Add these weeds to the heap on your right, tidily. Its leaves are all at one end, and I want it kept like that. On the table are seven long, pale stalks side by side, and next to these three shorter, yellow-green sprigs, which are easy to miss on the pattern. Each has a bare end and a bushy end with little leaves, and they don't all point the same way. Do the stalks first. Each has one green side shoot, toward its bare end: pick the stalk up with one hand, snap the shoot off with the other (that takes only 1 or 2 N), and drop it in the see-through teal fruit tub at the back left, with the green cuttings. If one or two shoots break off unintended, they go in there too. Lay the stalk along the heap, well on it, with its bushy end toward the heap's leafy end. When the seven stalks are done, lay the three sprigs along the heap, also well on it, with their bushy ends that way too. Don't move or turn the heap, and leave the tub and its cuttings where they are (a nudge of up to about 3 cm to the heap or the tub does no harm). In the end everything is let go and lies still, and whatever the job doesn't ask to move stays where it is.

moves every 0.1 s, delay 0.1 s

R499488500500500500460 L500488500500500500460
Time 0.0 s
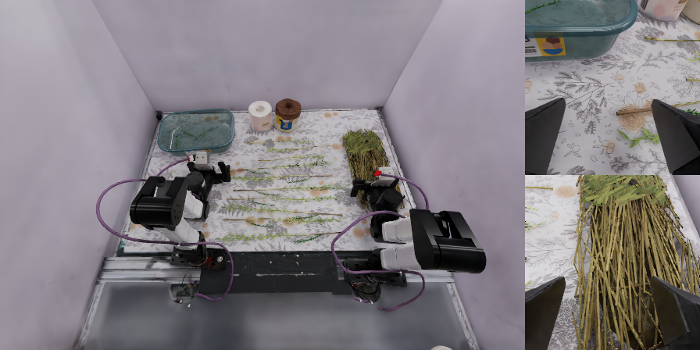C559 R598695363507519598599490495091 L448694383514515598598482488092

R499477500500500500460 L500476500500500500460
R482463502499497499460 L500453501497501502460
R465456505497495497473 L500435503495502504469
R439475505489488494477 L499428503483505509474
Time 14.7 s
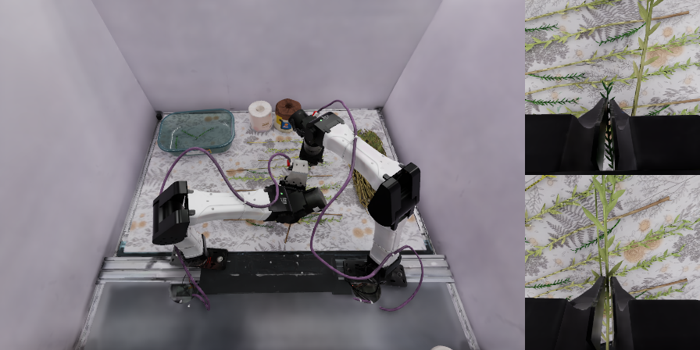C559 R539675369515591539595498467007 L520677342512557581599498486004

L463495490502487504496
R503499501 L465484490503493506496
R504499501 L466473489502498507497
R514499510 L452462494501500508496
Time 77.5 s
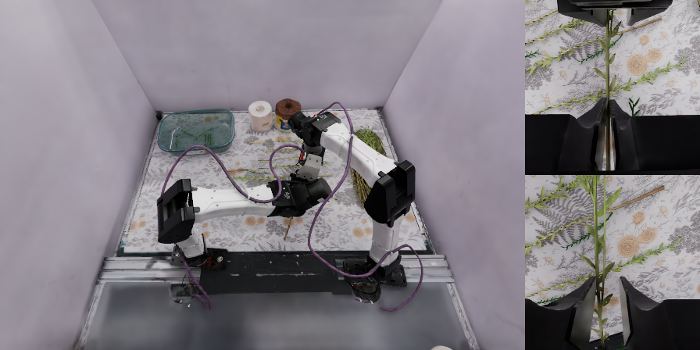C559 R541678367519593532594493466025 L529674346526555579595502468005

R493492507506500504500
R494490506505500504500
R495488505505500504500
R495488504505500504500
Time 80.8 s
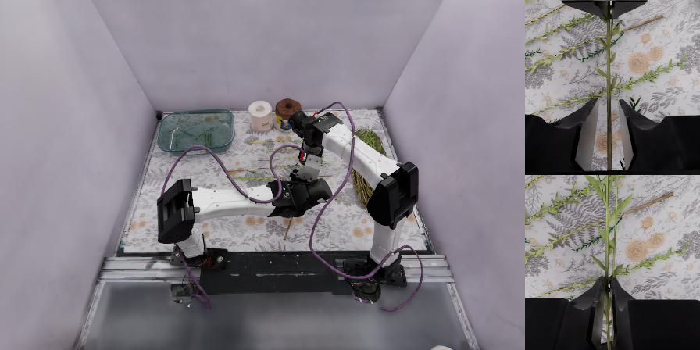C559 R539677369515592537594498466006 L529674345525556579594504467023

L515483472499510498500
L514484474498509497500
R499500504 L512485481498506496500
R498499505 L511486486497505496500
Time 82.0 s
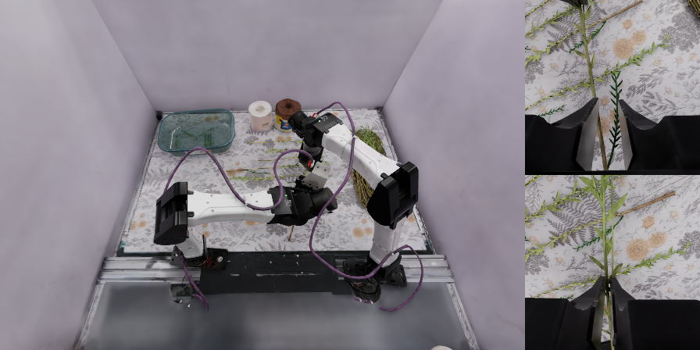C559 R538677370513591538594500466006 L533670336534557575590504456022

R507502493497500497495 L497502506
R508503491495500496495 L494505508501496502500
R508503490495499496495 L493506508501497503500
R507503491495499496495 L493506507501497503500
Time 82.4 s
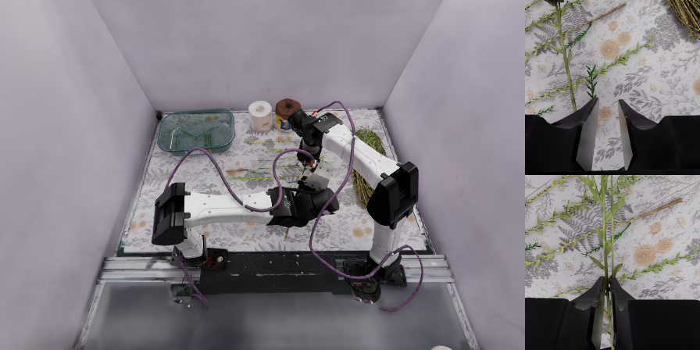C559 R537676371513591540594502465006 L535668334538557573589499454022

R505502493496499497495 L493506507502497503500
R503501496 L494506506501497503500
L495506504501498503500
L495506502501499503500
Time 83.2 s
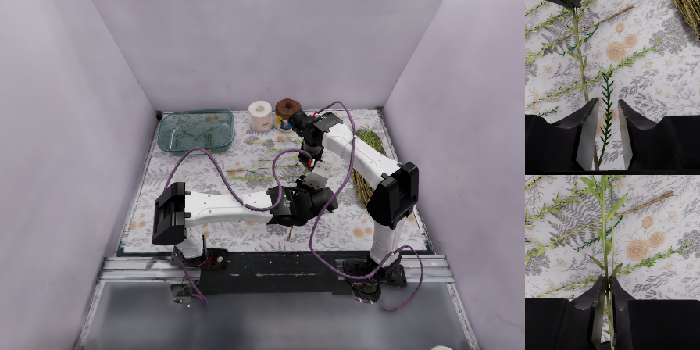C559 R539676369515592537594499465006 L534669336535556575590501457022

R500503501 L499503499
R500504500 L500503499
R500504499 L500502500
R500503499 L500502500
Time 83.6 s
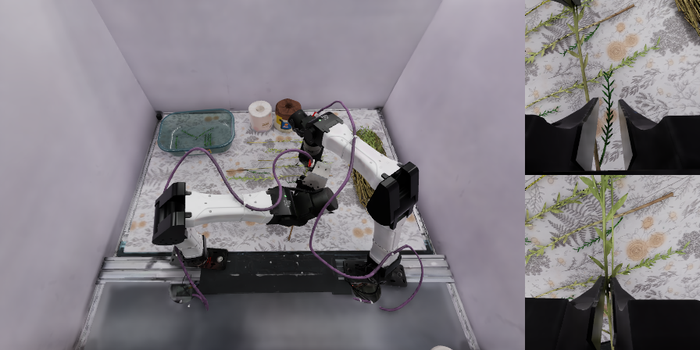C559 R539676369515591538594499466006 L533669336535556575590502457022

R500503500
R500503500
R500502499 L503501506500498500500
L506503512500496500500
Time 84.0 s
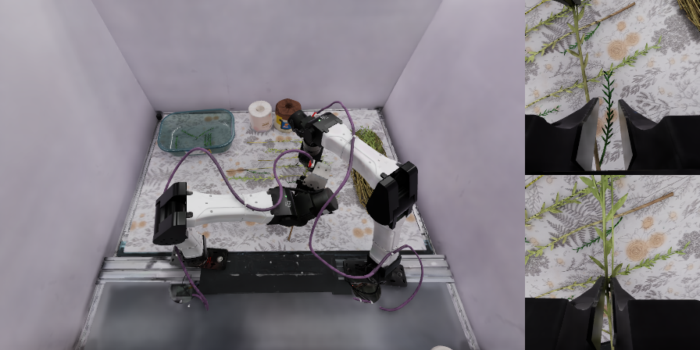C559 R539677369515592537594498466006 L533670336535557575590502457022

L506506512500496500500
L506503509500497498500
L507498504501499496500
L507498503501499494500
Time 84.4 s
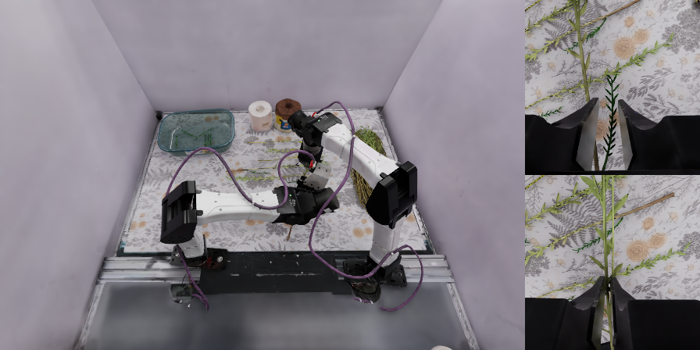C559 R538677369515592537594498466006 L533675338530559575591506459022

L506500503501499495500
L505503502501499496500
L505500502501499496500
L505498502501499496500
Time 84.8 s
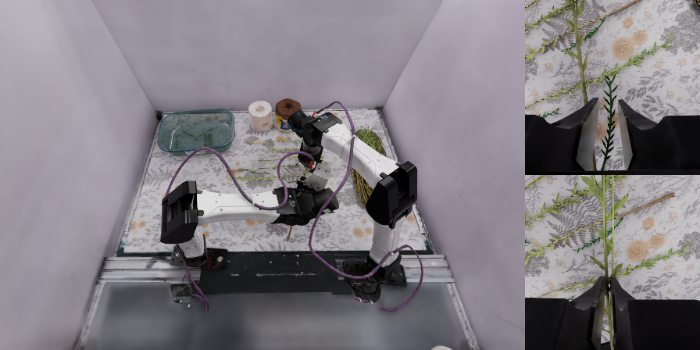C559 R538677369515592537594498466006 L533676338531558575591505459022

L504497502500499496500
L504497502500499497500
L504497502500499497500
L504498501500499497500
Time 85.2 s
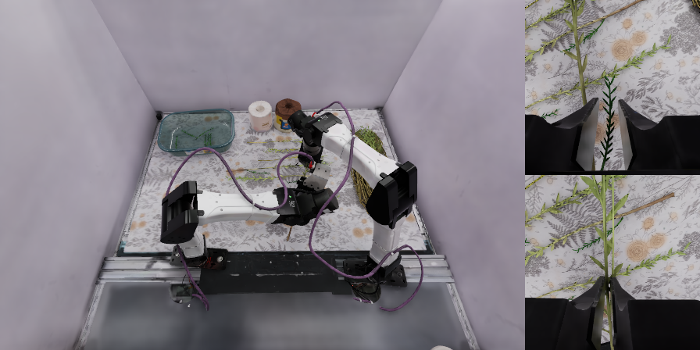C559 R538677369515592537594498466006 L534676339531558576591504459022

L503498501
L502498501
hold
hold
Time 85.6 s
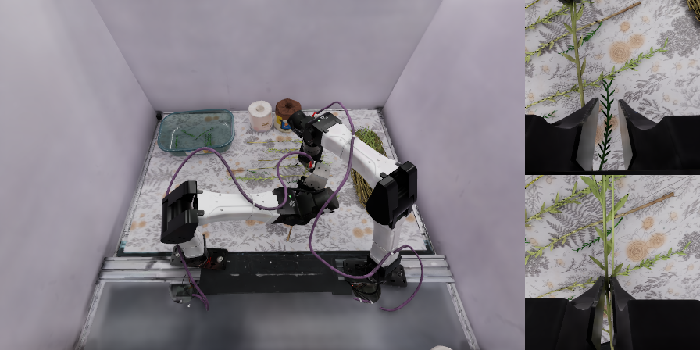C559 R538677369515592537594498466006 L535675339532557576591502460022

hold
hold
L500500500500500500477
L500500500500500500477
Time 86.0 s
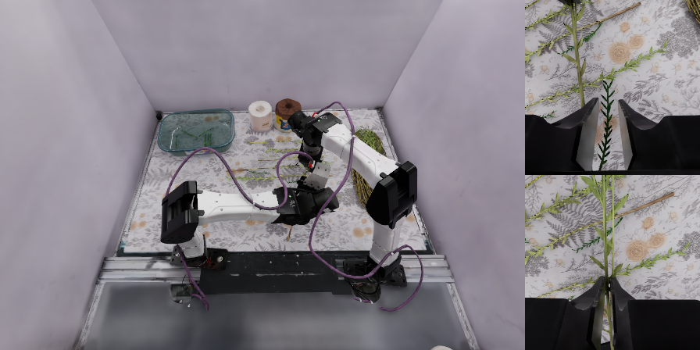C559 R538677369515592537594498466006 L535675339532557576592502460018

L500500500500500500486
hold
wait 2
L506500495500509500496
L512500491500517500496
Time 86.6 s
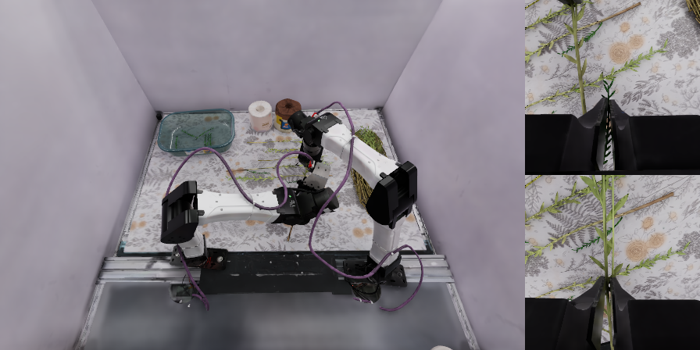C559 R539677369515592537594498466006 L535675339532557576592502460004

L518500484500523500496
L523496478500527499496
L523491473499519498496
L522489469499511498496
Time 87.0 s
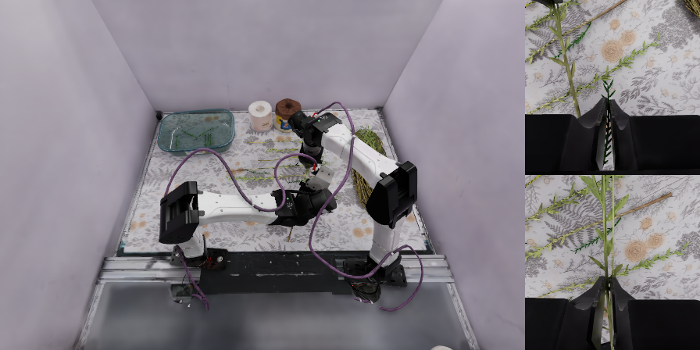C559 R539677369516592537594497466006 L537677338541557572585505448004

L516478471499501497496
R497498503 L513467470499495497496
R497498505503501502495 L499452473499489498496
R497498505503501501495 L482441480500483499496
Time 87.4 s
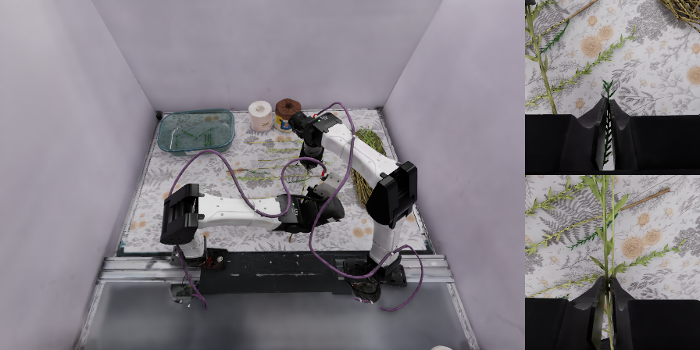C559 R539677368516592535594496466006 L542672330544557570584502445005

R498499503 L449457496499482501496
L422478510499482504496
R509500508500499500495 L404499528498485507496
R518500516 L402499542499487505496
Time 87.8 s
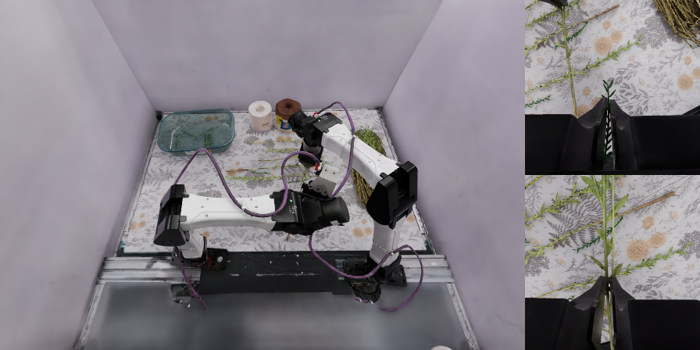C559 R538677369515592537594499465006 L532661328534557575591500459005

R533500531500495499495 L413498552499490502496
R545500544500493499495 L425502553498494502496
R556501554500488500495 L437505553497498501496
R560504559499484500495 L445506554497501501496
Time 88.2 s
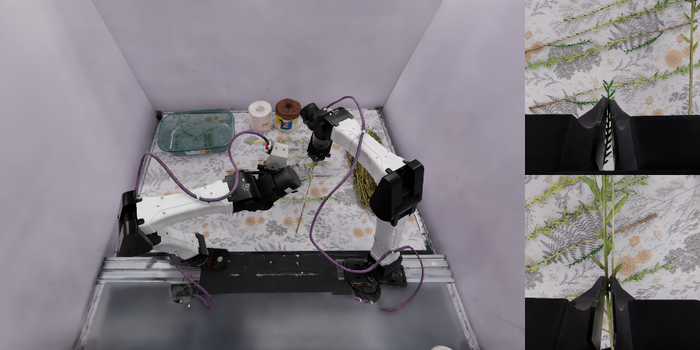C559 R549675377515591539594499465006 L502661347517558580597501478005

R564511555497480499495 L450506555497503500496
R567514551496478499495 L454505556498504499496
R570513538496477499495 L457504558499505499496
R573511529497476500495 L458504559499505499496
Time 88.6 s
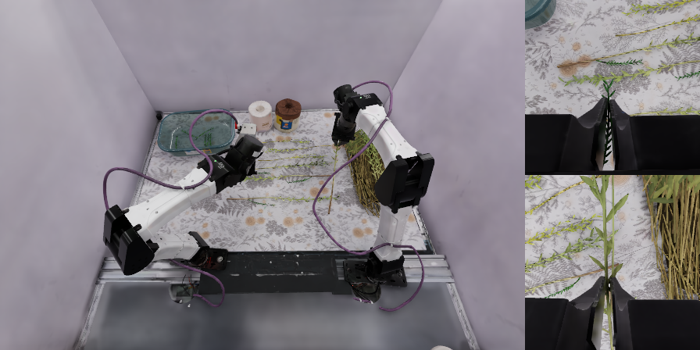C559 R572675394512591540596499473006 L480664367507561579599502490005

R572513515497477500495 L459505562499505499496
R569516508498478501495 L460505564499505499496
R557528504498481501495 L461497568502505498496
R546540502498483501495 L462489571505505497496
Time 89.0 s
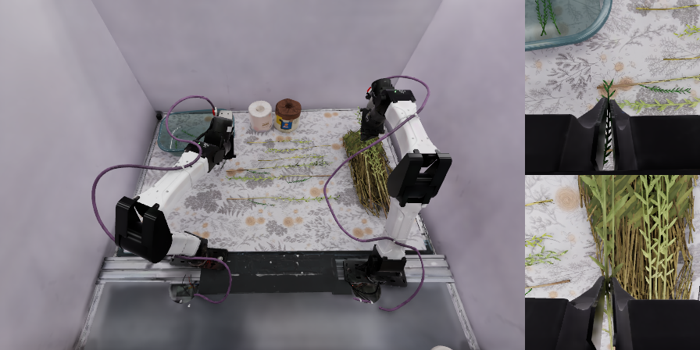C559 R597675398507591541599499486006 L459671385498567575600504499005

R528549501498486502495 L460487573506505497496
R515550505500488502495 L458489573505504498496
R504544509502490502495 L457491573505504498496
R500538511503493502495 L456492573504504498496
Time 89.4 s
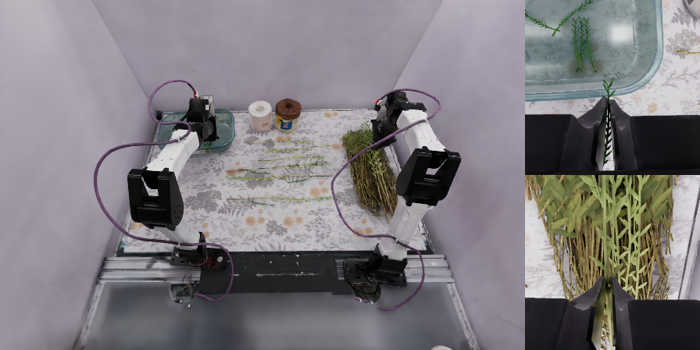C559 R608688395504593537600498494006 L441673406494567574600503505005

R499531511503495502495 L458503568504504499496
R499527510502496502495 L460513564504504499496
R498521508501496502495 L474532545502505499496
R498517505500496502495 L486542534503505499496
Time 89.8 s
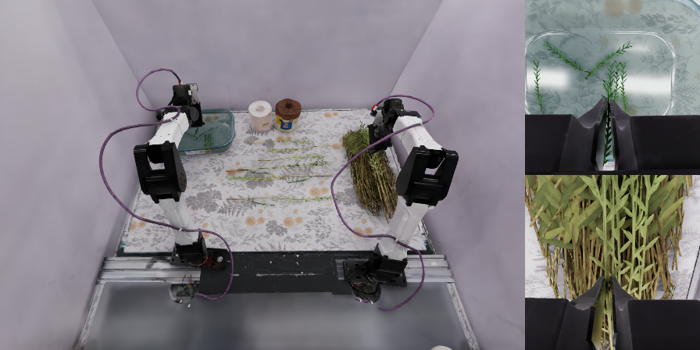C559 R608694396503592539600498496006 L426676425491567574599502510005

R498517503499497502495 L500540522504506499496
R498517501498497502495 L507535516506506499496
R498516500498497502495 L509528512506506499496
R498515500498497502495 L509522510506506499496
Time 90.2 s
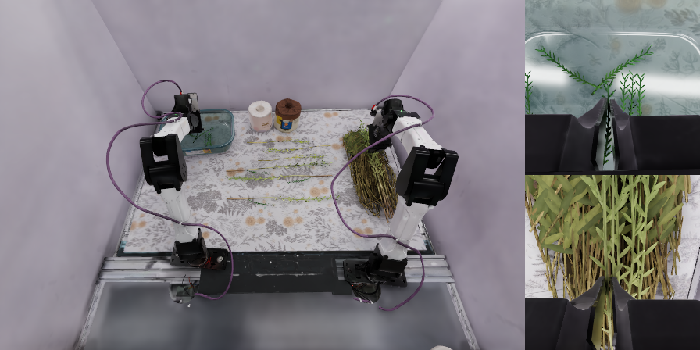C559 R609694398503591541600498497006 L420694430490569572599503511005

R498515500497497502495 L509509511506506499496
R498512500497498502495 L509500510506506499496
R499507500 L509495509505506499496
L509495507504506499496
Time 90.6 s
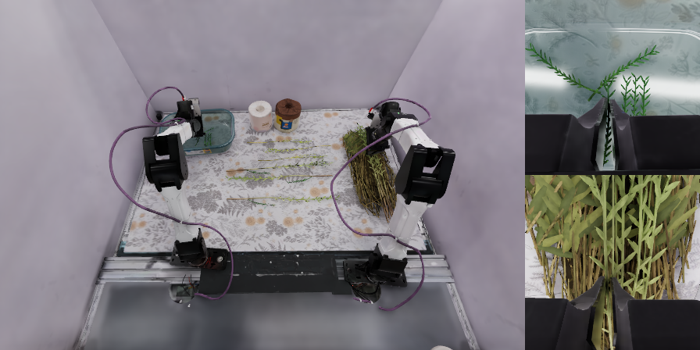C559 R608699398500592538600500499006 L420699432490567573599503511005

R500494501 L509497505503506498496
R501494501 L510498504502506498496
R501494501 L509498503502505499496
R501494501 L506499501501504499496
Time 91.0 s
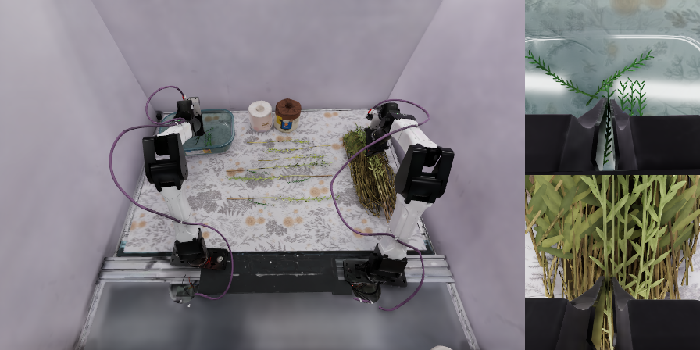C559 R607700397500593538600500500006 L421698433492566575600502509005

R501494501 L504500501
R501495501 L503499500
R501496499
R501498499
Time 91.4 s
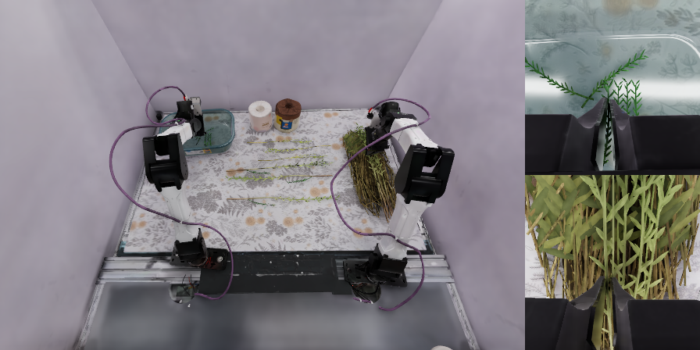C559 R608699398500592539600500500006 L422698433495565576600501506005

R501498499
R500498499
R500498500
R500498500
R500498500
R500498500
R500498500
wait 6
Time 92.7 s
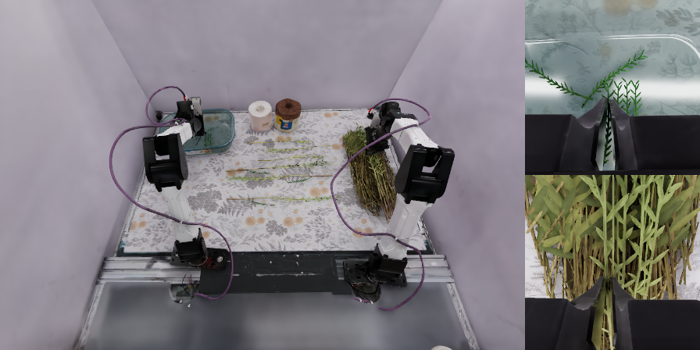C559 R608699398500592538600500500006 L422698433496565576600501505005

hold
hold
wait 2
R500501500500500500521 L500499500500500500522
R500501500500500500521 L500499500500500500522
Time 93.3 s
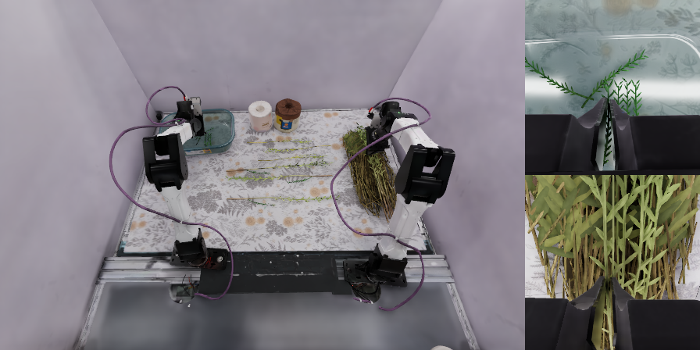C559 R608698398500592539600500500007 L422698433495565576600501506005

R500501500500500500519 L500499500500500500519
hold
hold
hold
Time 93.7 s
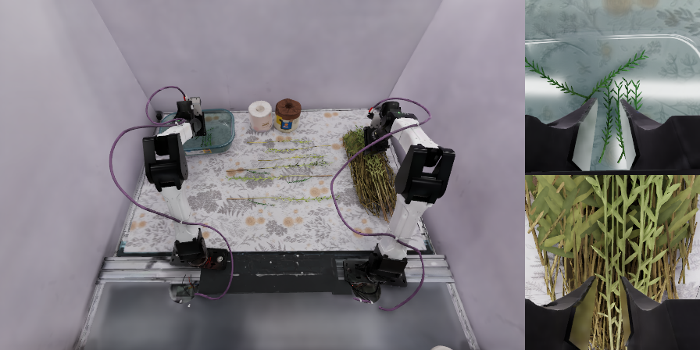C559 R608698398500592539600500500026 L422698433495565576600501506025

hold
R500490498 L500488500
R500479496 L500477500
R499458492501501500500 L501455499
R499440491502502499500 L502431501
R498423487504506499500 L515415491504503501500
R497415483505509500500 L528412477505507500500
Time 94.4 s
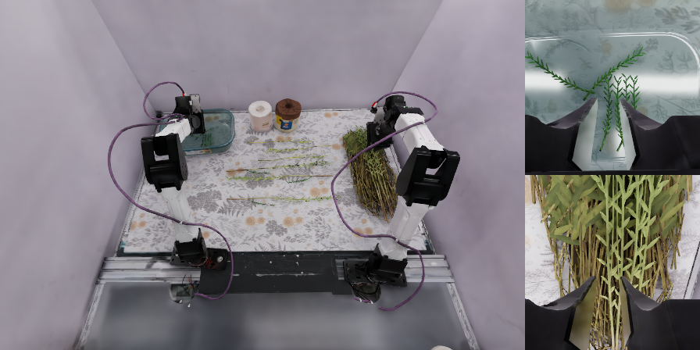C559 R607687397500591541600500500026 L422691432495567574600501506025

R488423472504512500500 L548437456502515499500
R481433464503514500500 L562463444500522499500
R471457457501514500500 L569491436498530498500
R462473457501512500500 L571506435497534498500
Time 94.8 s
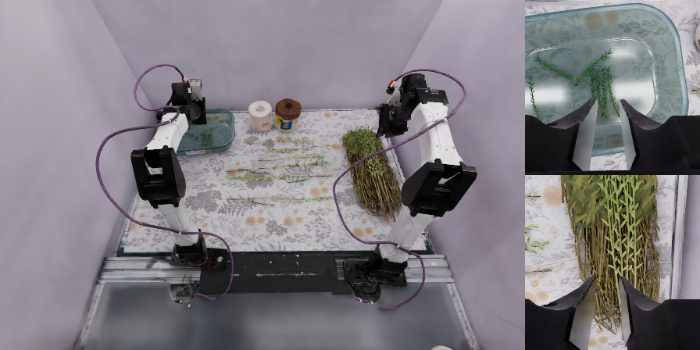C559 R605661391505586550599500490026 L434669421504562578600502494025

R462491462500511500500 L572506438499539497500
R468503468498510499500 L573500440501542496500
R478508480498509499500 L575496439503545496500
R485511487498508499500 L575495438503547496500
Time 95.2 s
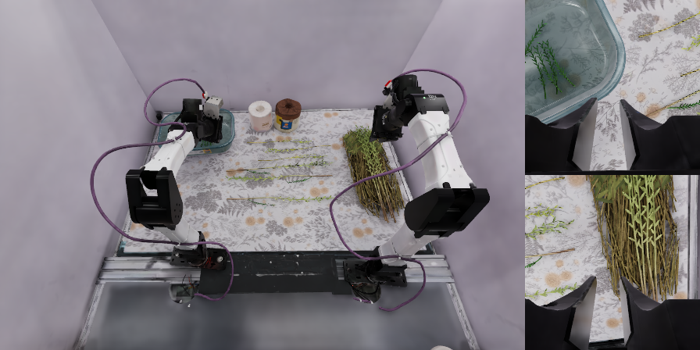C559 R593653379508585552599501484026 L454672402530564571592500461025

R492510494499506498500 L575498435503549496500
R497508499499505498500 L574499433502549495500
R500505503500504498500 L573501431501548495500
R501505505500503498500 L573501429500548495500
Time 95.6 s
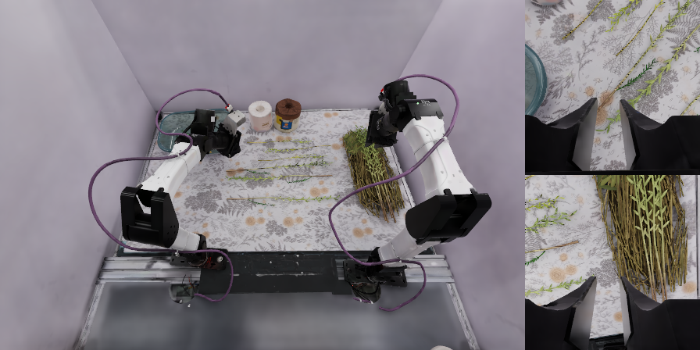C559 R590655375510586551598501480026 L475670384559561553567501426025

R500505505 L571505428500546496500
R500505505 L569509428499543496500
R500505504 L557529437498538496500
R500505504 L546545447498534496500
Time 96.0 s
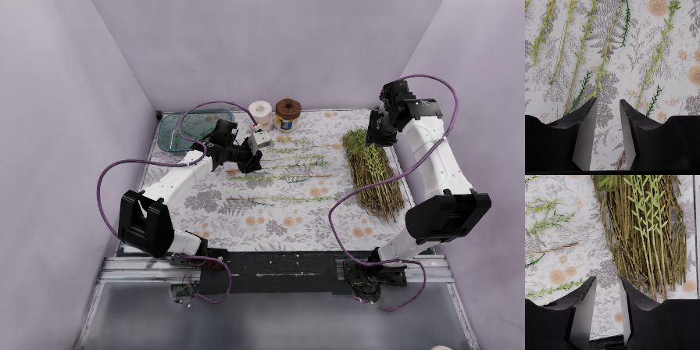C559 R590655375511585551598500478026 L497672364577559524529501404025

R500505503 L528556467499527496500
R500506502 L518560483499523496500
R500506501 L512551494501516495500
R499505501 L511542497502512494500
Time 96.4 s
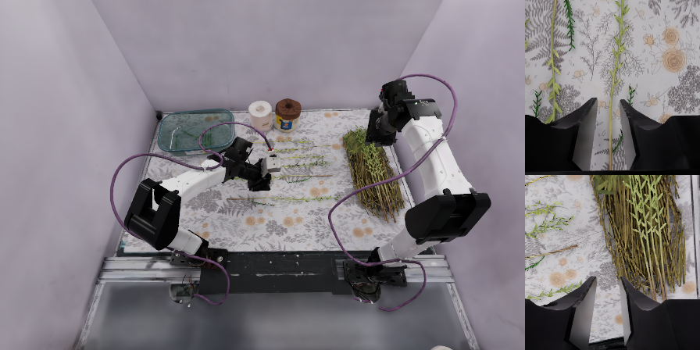C559 R590655376513585552597499477026 L504689353579561503505498400025

R499503500 L510529497502508494500
L510521499502506494500
L509512499501505494500
L507506498499504495500
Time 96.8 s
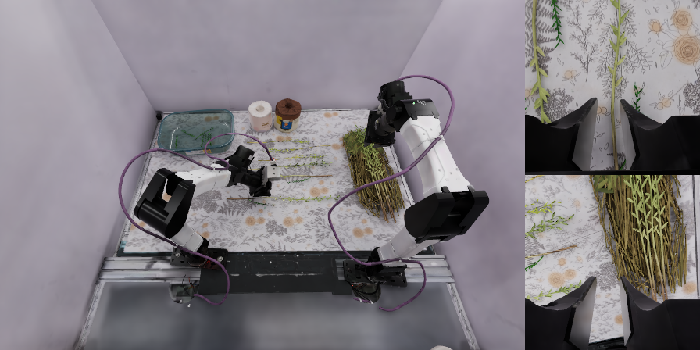C559 R590656376513585551597499477026 L505699354580560501500501400025

L506503496498504496500
L505502494497504496500
L505503493496504497500
L504503492496504497500
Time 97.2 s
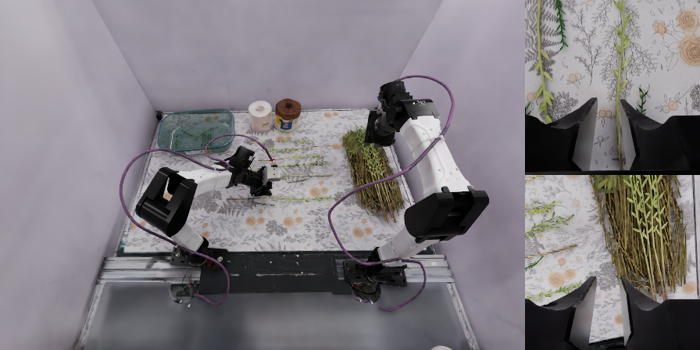C559 R590656376513585551597499477026 L505700354581558501500503400025

L504504492496504498500
L502502495497503498500
L501500497
hold
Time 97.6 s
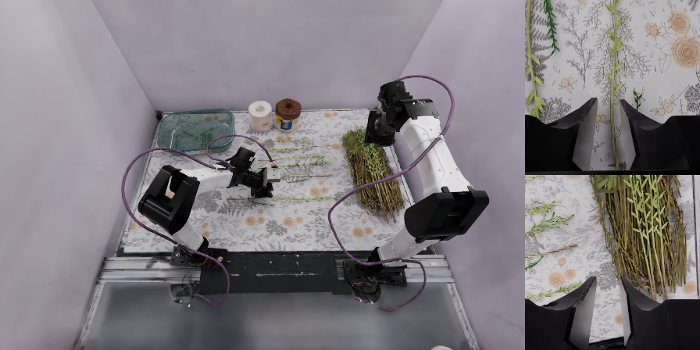C559 R590656376513585551597499477026 L506701353582556497496500400025

hold
hold
hold
L499507501500497501500
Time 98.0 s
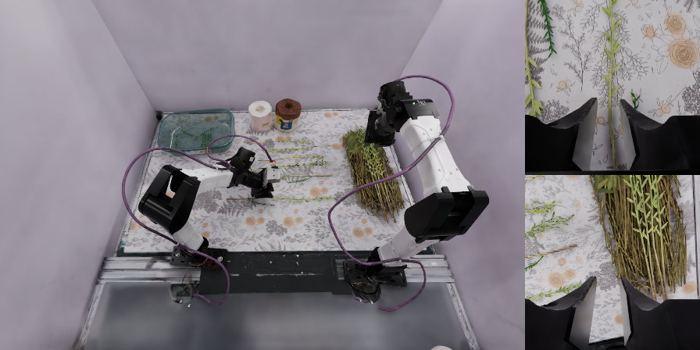C559 R590656376513585551597499477026 L507700352583556496495499400025

L499515500500495501500
L499519500500495501500
L499521501500495501500
L500516505501496501500
L500511507503496501500
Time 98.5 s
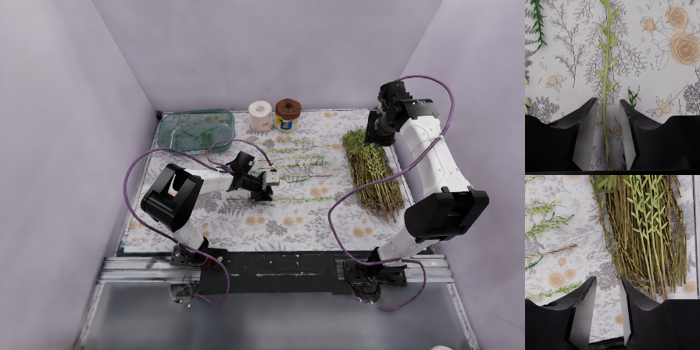C559 R590656376513585551597499477026 L506705351583555496497497400025

L500509506503497502500
L499510505502497502500
L499509504501497502500
L499508503501497502500
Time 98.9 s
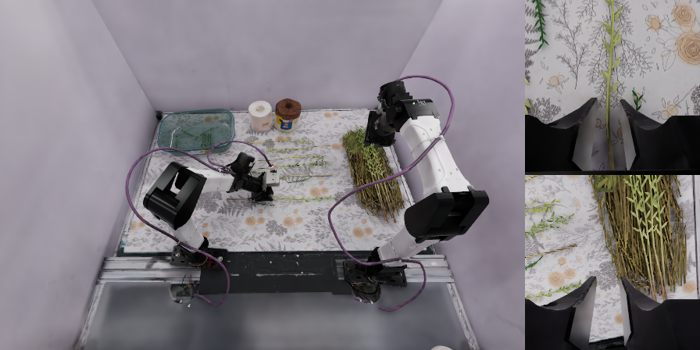C559 R590656376513585550597499477026 L507707352584555497497499400025

L498506503501497502500
L498505503501497502500
L498505502501497502500
L498505502501497503500
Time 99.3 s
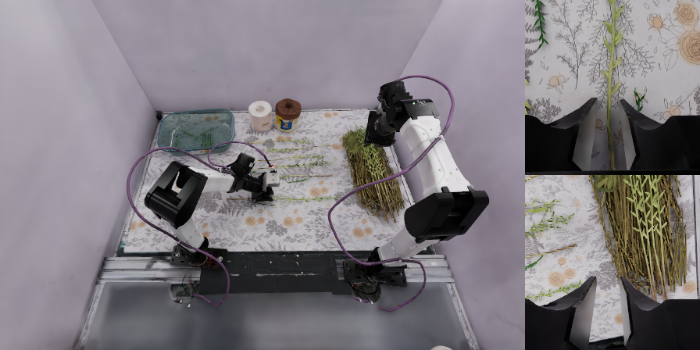C559 R590656376513586550597499477026 L507707352584554498497499400025

L498505502500497503500
L498504502500498502500
L498503500
L498503500
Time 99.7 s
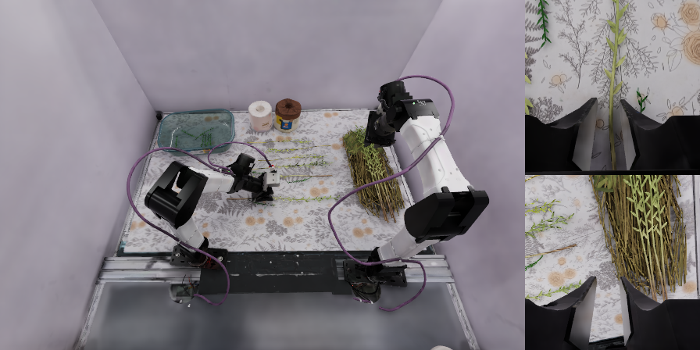C559 R590656376513586550597499477026 L507708353584555499499500400025

L498503499
L498503499
L498503499
L498503499
L498503499
L498503499
L498503499500500502474
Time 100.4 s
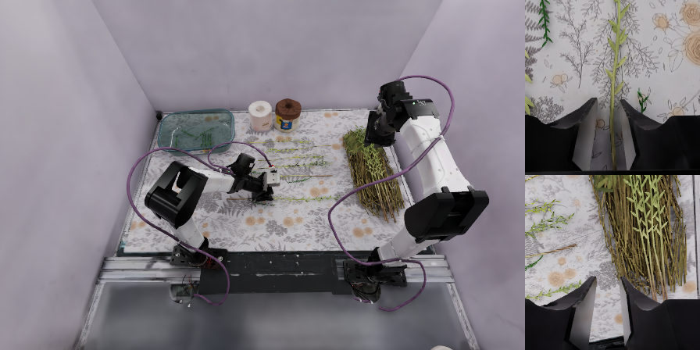C559 R590656376513585550597499477026 L507708353584555500500500400025

L498503499500500501474
L498503498499500501484
L498503499499500501495
L498503499499500501495
